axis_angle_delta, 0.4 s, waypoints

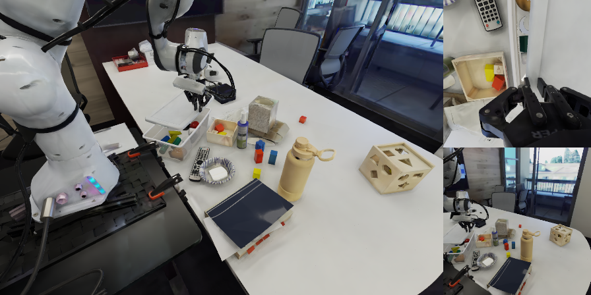R 490 247 159, -2 9 -100, -51 86 8, 22. Camera 81 -543 684, 43 62 -66, 82 -57 0

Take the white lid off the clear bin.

position: -0.1 15.9 1.9; rotation: -0.06 0.02 -1.00 13.9; gripper: 0.0
